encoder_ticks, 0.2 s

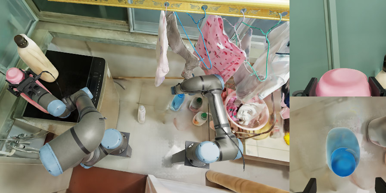R joints -75 -177 -73 -21 91 34, 662 -229 399, -1 0 -100, -32 -95 0, 87. L joints 134 -94 136 -225 -71 3, 216 785 1296, 47 88 7, 88 -47 -5, 77. Camera -128 62 2103, 37 5 -93, 14 -99 0
1194,29,1217,1814,3088,2432,87,3570,979,3595,-513,1242,2087,77

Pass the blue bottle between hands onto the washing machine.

1194,29,1217,1814,3088,2432,88,3570,983,3599,-520,1242,2087,37
